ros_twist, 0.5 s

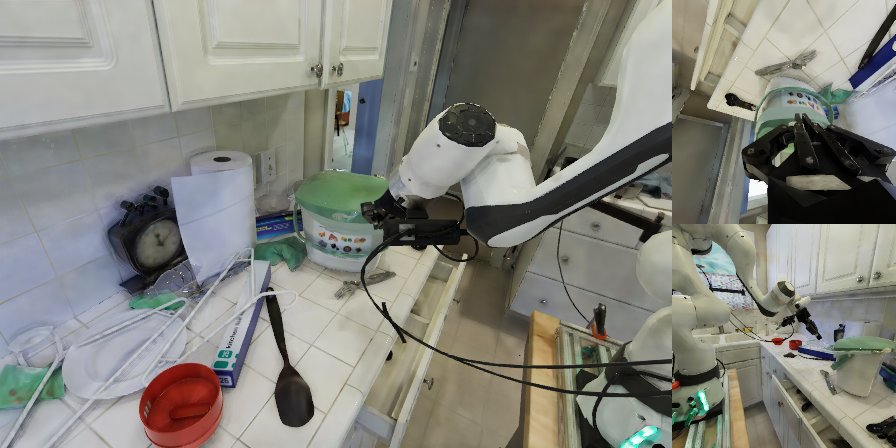R 519 -41 230, 43 -44 -79, 74 67 3, 9. Camera 313 559 586, 40 -77 -50, -86 -50 7

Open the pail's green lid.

twist: {linear: {x: 0.067, y: 0.017, z: -0.023}, angular: {x: -0.19, y: -0.10, z: -0.25}}
gripper: {position: 0.003}
